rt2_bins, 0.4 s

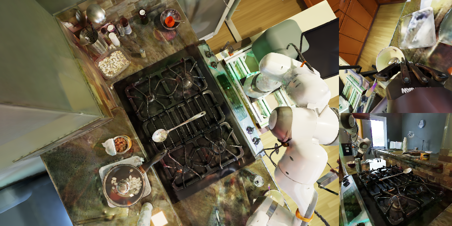R 313 612 68, -49 32 -81, 85 37 -37, 5. Camera 585 -29 1058, -3 -6 -100, -89 45 0

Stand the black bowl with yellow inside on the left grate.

0 127 132 198 128 128 128 255
